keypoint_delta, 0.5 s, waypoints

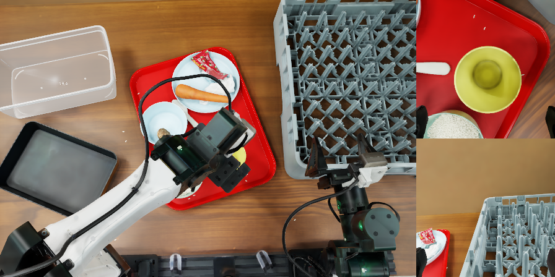R 256 681 210, -11 -2 99, 99 10 11, 95. L 23 747 197, 29 92 28, 70 0 -71, 95. Camera 891, -1 95 30, 100 1 0

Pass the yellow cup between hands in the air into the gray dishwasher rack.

R500500500 L519571516497501497499501498
